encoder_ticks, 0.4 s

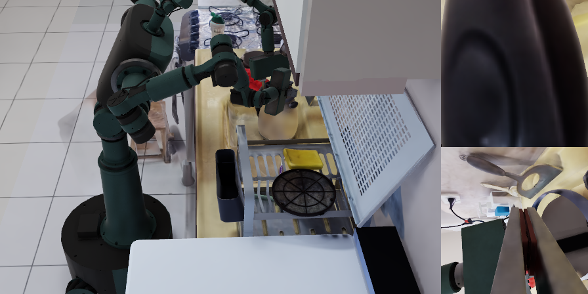R joints 54 85 111 96 118 39 -83, 708 -52 171, 49 79 -37, -18 -33 -93, 0. L joints -66 93 53 -72 20 -51 31, 667 54 83, 10 -25 -96, 92 39 -1, 52. Base. Head 20 49. Camera 368 -1680 1270, 5 76 -64, 100 -6 0
2663,3014,3313,3145,3389,2495,1101,0,1292,3110,2653,1225,2281,1473,2403,52,0,0,2048,2276,2603

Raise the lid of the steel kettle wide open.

2691,3027,3327,3151,3407,2479,1109,0,1290,3111,2651,1224,2280,1477,2406,11,0,0,2048,2277,2603
